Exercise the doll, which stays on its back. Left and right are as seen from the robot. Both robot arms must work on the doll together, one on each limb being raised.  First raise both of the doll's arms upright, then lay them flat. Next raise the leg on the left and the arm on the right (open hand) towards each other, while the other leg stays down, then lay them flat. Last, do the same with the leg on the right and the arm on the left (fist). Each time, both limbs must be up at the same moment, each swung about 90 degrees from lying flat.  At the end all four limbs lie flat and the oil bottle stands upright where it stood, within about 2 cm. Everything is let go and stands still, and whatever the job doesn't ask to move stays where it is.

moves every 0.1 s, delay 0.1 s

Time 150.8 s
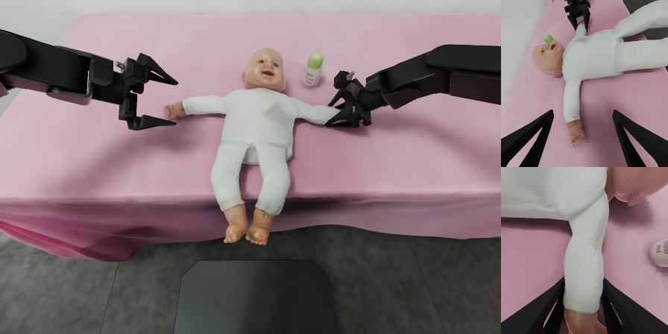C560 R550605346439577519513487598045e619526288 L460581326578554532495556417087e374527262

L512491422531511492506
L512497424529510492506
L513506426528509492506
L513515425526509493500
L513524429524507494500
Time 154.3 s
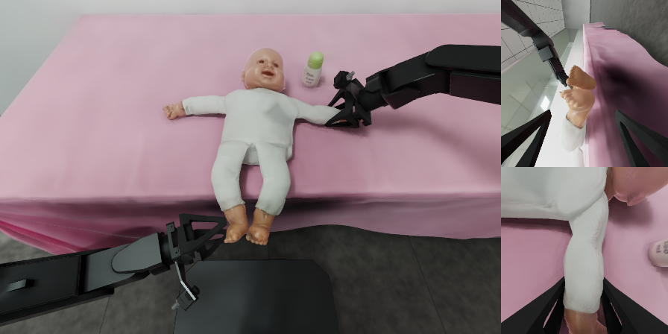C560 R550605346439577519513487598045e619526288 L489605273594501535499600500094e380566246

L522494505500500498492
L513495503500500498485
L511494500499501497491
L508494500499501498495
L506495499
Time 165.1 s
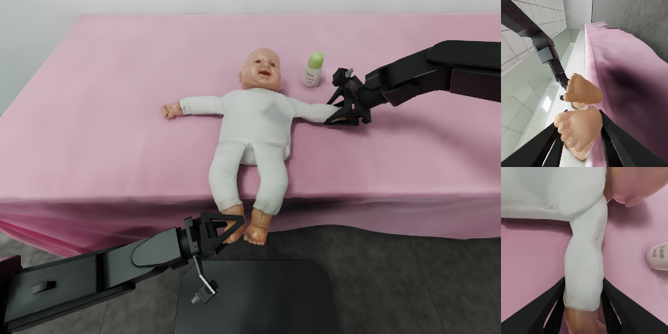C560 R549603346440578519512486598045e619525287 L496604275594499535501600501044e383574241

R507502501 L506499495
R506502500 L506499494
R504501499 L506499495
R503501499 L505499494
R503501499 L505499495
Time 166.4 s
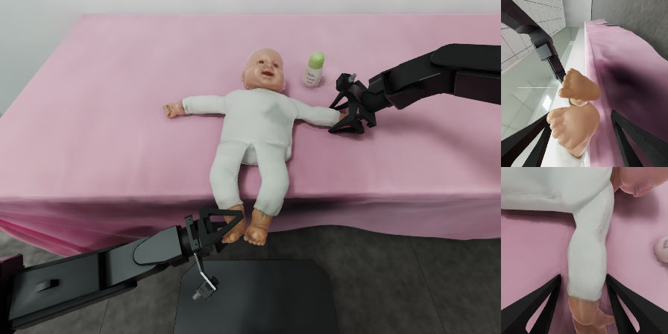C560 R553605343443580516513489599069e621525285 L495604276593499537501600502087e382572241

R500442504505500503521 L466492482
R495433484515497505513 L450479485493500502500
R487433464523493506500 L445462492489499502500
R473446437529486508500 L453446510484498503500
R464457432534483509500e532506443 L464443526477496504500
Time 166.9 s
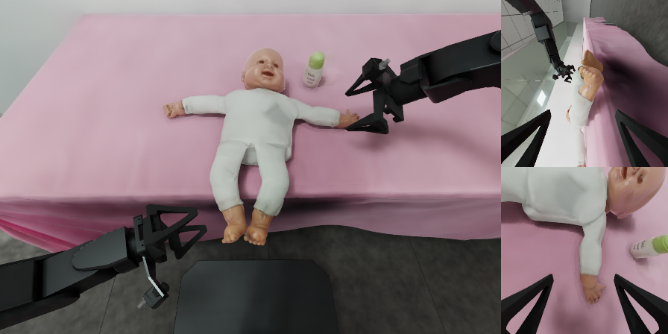C560 R556588335442575530511470595092e631519272 L473598275591507540498599488095e371552237

R457471425532482510500e524515452 L477440542477496503500
R459485424530483509500 L482446547474496504500
R462488430531483509500 L486458554473496505500
R464492434531484510500 L488466559474496505500
R465505432527485509506 L488480567474494506495
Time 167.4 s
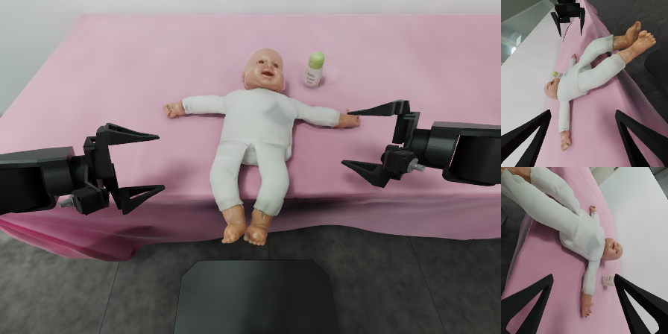C560 R543580306426542552495419558092e641526251 L458580298584539537493575435095e366526238

R466511434527486508506 L486490574472492506495
R464517439527486509505 L487500577472493506495
R459526442525486509500 L485508580473492506500e532521572
R461538459521490506500e474570511 L489520573476492505500e536516568
R465543472516492504500e471566506 L493527564480493504500
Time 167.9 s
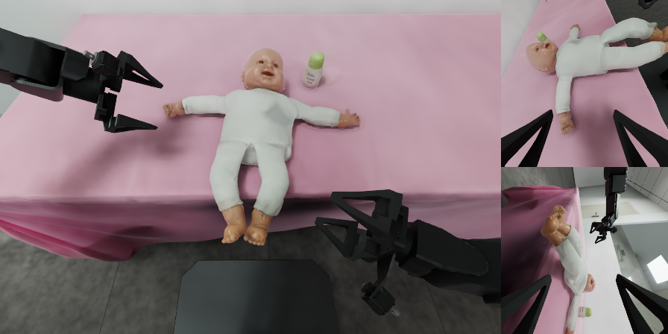C560 R526589270410505543497400504098e636549252 L451581335575564517496529404089e377535264

R469536493510497503500 L496526547486495504500
R470529507504499503500 L500526536490496503500
R474516513503499503500 L502524519494499502500
R477508514503499502500 L505519513
R483500514503500502500 L505510504
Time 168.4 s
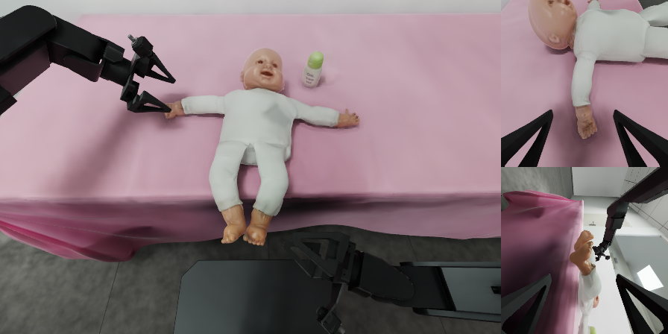C560 R516604266408501540498400497098e627567254 L450592352572568512503515401089e389539282

R486495512503500503500 L506508499
R490493511503500503500 L507505496499503501500e503493505
R491492510502500503500 L506503495499503501500e502493504
R492492510502500503500 L504502494499503503500
R492492509502500503500 L504497497
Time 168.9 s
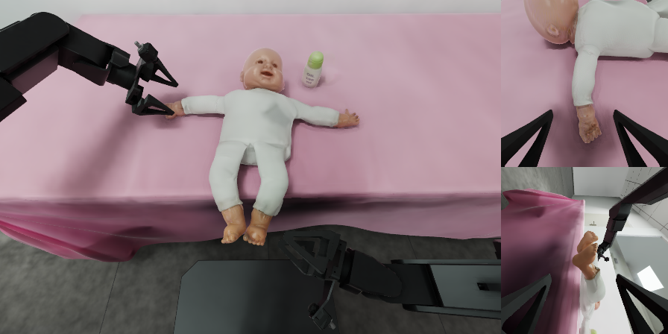C560 R514605267408501540497400497098e625570255 L450595353571569511503513401089e391539284

R492492510502500503500 L505497496
R492491509502500503500 L505497497
R494493508502500502500 L504497497
R497495505 L503499497
R499497505 L503499498
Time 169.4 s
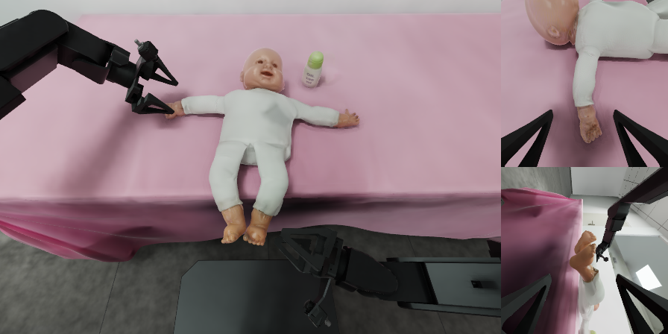C560 R512604268409499541499400496098e624571256 L451594353571569511502514401089e391539284

R499497504 L501499499
R499498503
R500498501
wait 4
R491500505 L508506500
R482501510 L516513500500501500500
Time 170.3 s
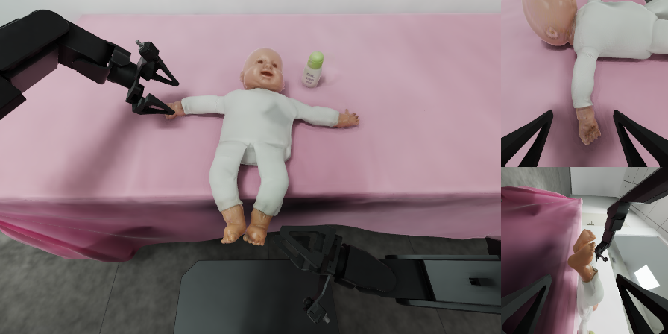C560 R512604269409499541499400496098e622572257 L451594353571569511502514401089e392539285

R472498513 L524521499
R471497513 L527527498
R477498510500500501492 L520527496498501500492
R483499508500500501492 L513523496498500500492
R491500504500500500486 L505515497498499500485
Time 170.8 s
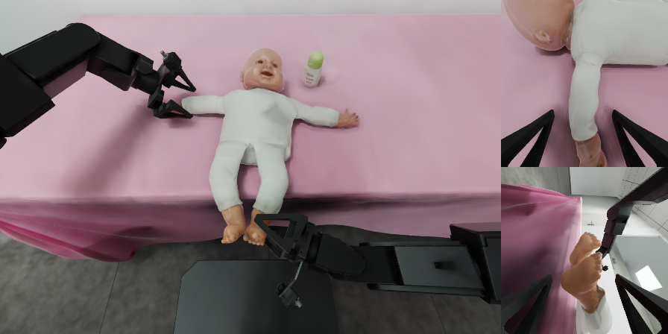C560 R500604274408498540501400496092e616576262 L461600354572569511499516401083e396542288

R495500503500500499491 L503512497498500500490
R498499502500500500495 L500511497498499500494
R498498500 L499510498
L499509497
L499508497
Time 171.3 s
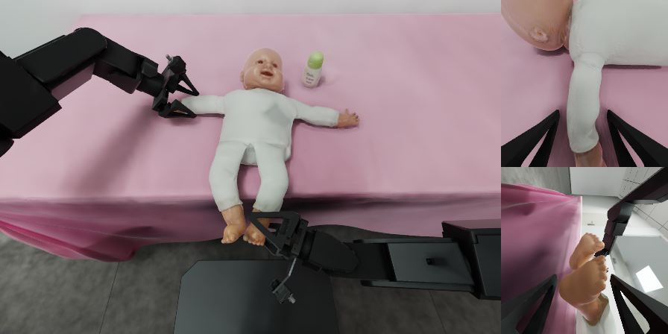C560 R499604276409498540500400496080e614578263 L463602354572569511499516401070e397544288

L499508497
L499508497
L499506498
L500502499
hold
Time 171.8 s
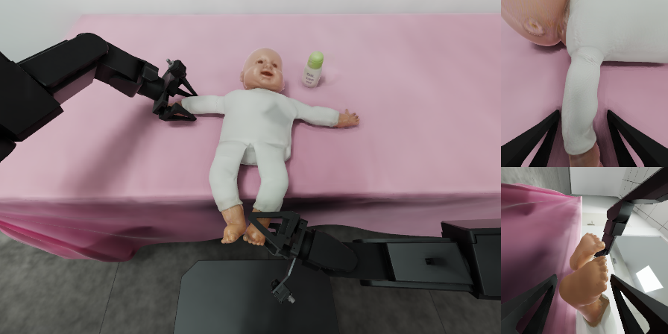C560 R498604276409498540500400496080e614578263 L462604353571569510500514401070e397545288

hold
R500499499500500500492 L500500500500500500492
R500499499500500500492 L500499500500500500492
R500499499500500500484 L500499500500500500484
R500499500500500500484 L500499500500500500484
R500499500500500500484 L500499500500500500484
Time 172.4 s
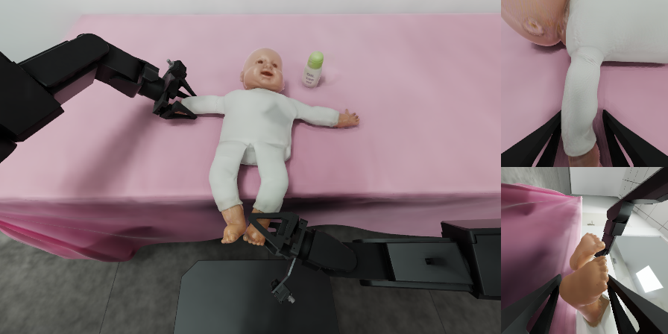C560 R498604276408498540501400496058e614578263 L462604353572569510500514401047e397545288

R500499500500500499484 L500499500500500500484
R501499500500500500484 L500499500500500500484
R500498500500500500484 L500499500500500500484
R501499500500500500484 L500499500500500500484
R500498500500500500492 L500499500500500500492
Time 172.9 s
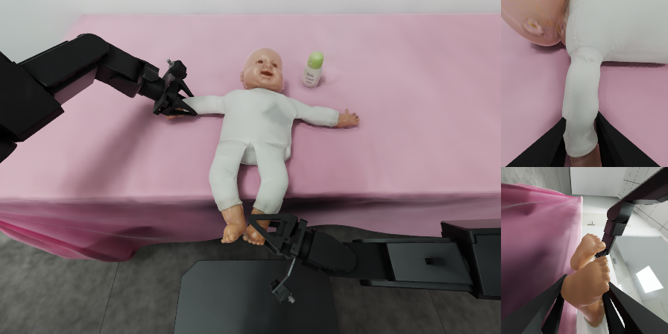C560 R498604276408498540500400496048e614578263 L462604353572569510500514401035e397545288

R500499499500500500492 L500499500500500500492
R500492499496500501492 L499496500500500504492
R500487498493500501490 L498493500500500508490
R501477498485500501490 L497485501501501516490
R502467498480500502490 L495480500502502522490
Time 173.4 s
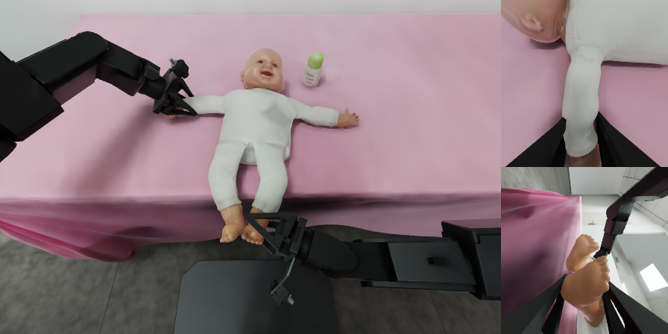C560 R497601275409501540502400507048e614576264 L462603354563577510501512401034e398542290

R506458502476500502490 L497475502503505527490
R506453505473500503490 L501472503503507529490
R507456509476500502490 L505472509504515527490
R507463512480500501490 L509474514504521524490
R507468515482501501490 L514477517505523522490
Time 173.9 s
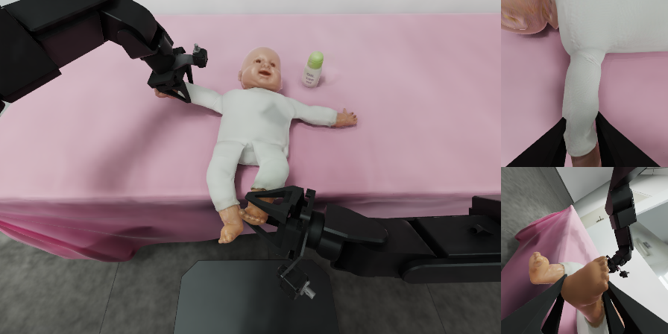C560 R497582277408514536506413549048e618567270 L460594356528596507482512402034e404531297

R507472517484501501490e509475508 L517479518506524519490
R507475519485501500490e509476506 L520480516507525515490
R507477519486501500490 L522480515508525513490e532478514
R507479520487501500490 L524480511509525511490e527461510
R507480520487501500490 L523478507511529514490
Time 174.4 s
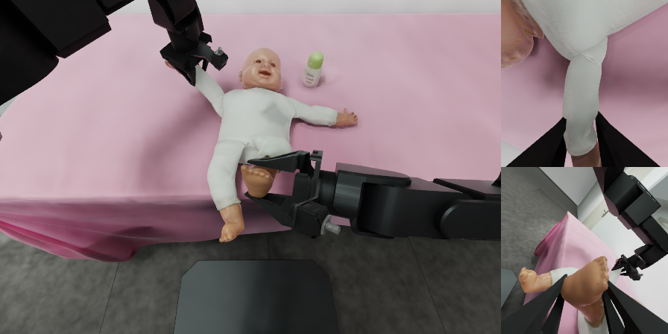C560 R498570284407522529508433574048e620557275 L465588364500599512441510420034e422522307

R507482521486501500490 L527479504513530514490
R506483523486501500490 L526480501513529513490
R507484525485501500490 L524482497515529511490e511466498
R507485527485501500490 L525481494516529510490e506468496
R507486531483501500490 L523482489518527510490
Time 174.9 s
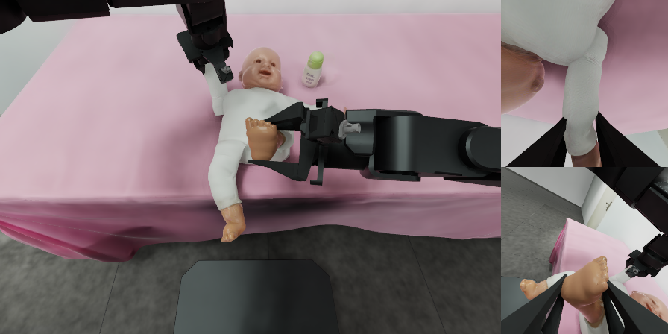C560 R499560293406527522509458590048e622546279 L474583366489592537410507457034e429507308

R506487534481501501490 L521484485520525509490
R506490534482501501490e499488504 L516487481519520507490
R506493534482502500490e498493504 L513488479518514505490
R504496529486502500490 L510491483514508503490
R502498525490502500490 L507494487510504501490e494506499
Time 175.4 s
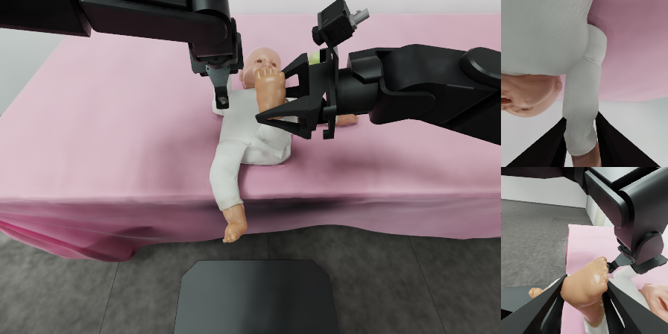C560 R502554306405530511509493599048e622539281 L481578361492571570401500488034e427505307

R501500517495502500490 L506495491504503499490e498498499
R501502512 L504495495
R501502509 L504496495
R501502509 L504496495
R501502509 L504496495
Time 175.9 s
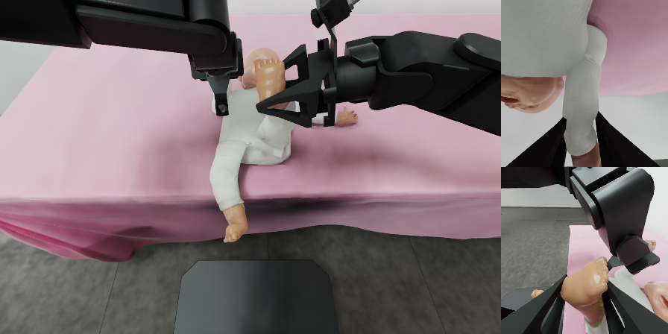C560 R502554308405530509509497600048e621539282 L481578360492568573401500489034e426507307

R501502508 L504496495
R501502508 L504496496
R501502508 L504496496
R500504500505502498490 L503497500495501498490
R500505492511502498490 L501498504490501497490
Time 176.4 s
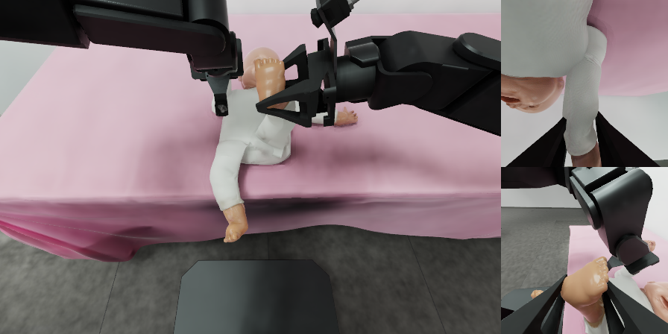C560 R502554308405530510508495600048e621539282 L481578360493569572401501489034e426507307

R499510479517502497490 L497499511483494495490
R499513471521502497490 L493501515479488494490
R501514470519502498490 L491502514480481493490
R503514473517501498490 L489502511482479492490
R504515476516501498490 L486503509484477491490
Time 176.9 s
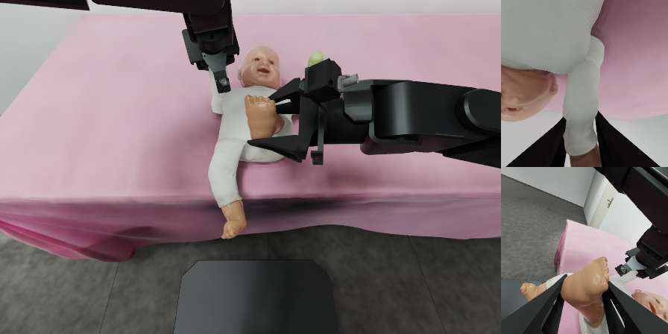C560 R499559296406529520508462592048e621545281 L477580364491589545405505470034e430500307

R504515478515502498490e503522485 L485504507486475490490
R504515479514502498490e503523484 L485505504488474489490
R502514481514501499490 L484506501489474488490e494509500
R501515482514500499490 L482509498490474486490e486510498
R501517482513500499490 L479509495490474486490
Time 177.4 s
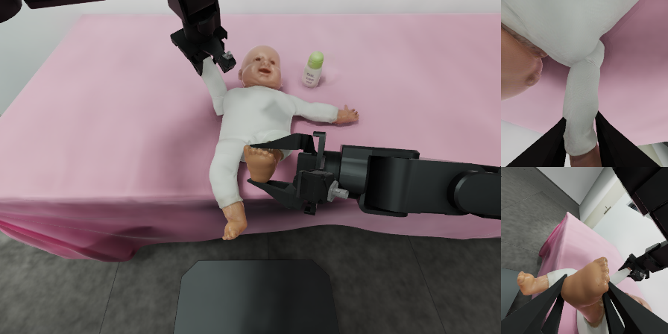C560 R499567286407524529507435576048e621556275 L470583365494598520428509432034e429505308

R501518484514501499490 L479512491491474485490
R501518484514501499490 L479514489492474485490
R501520485514500500490 L480515486493476484490e463513486
R501523487515500499490 L480516484494476484490e461512482
R502527487517499498490 L481518481496479484490
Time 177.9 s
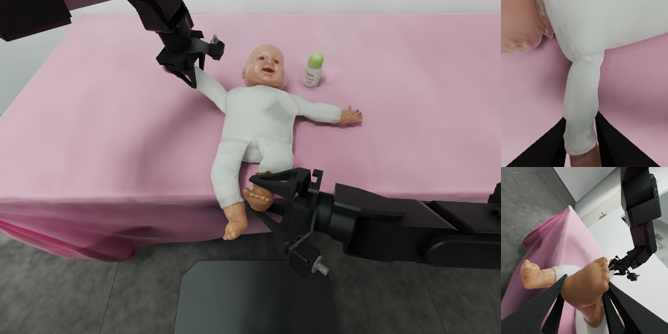C560 R499578279408517536505416553048e620566268 L465589360518598508469513406034e415514303

R503531487518499498490 L484521478496482482490
R504536490521499498490 L489523481497488478490
R504540492524500498490 L492526485498493477490
R504537497521500498490e496517480 L497523490499496478490
R502532501517500498490e494516485 L497521495499498481490
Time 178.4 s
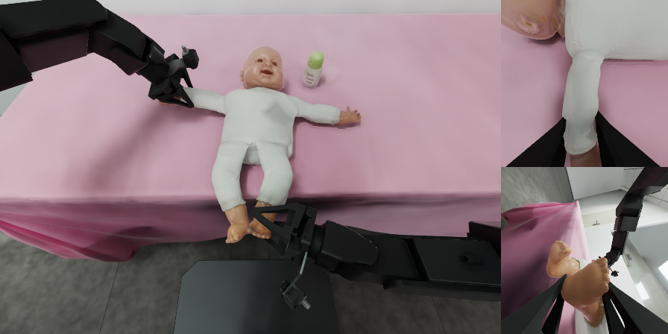C560 R500596274408505538501401515048e619574259 L462598353553584511498515401034e399525293

R500522504513501499490 L496517497499499486490
R499515505509501500490 L496513499499499490490
R499508504505500500490 L496508499499499494490
R499503503 L495506500499499497490
R500500502 L496504499
